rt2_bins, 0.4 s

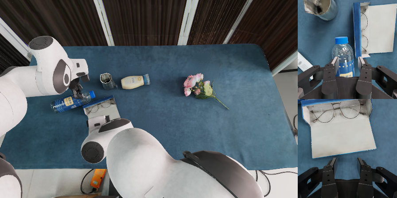R 406 182 36, 44 11 -89, 24 -97 0, 40. L 560 303 133, -2 1 -100, -95 -32 1, 40. Camera 205 -24 867, 40 0 -92, 0 -100 0

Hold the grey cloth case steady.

0 125 126 124 130 122 145 136 129 90 105 128 128 133 136
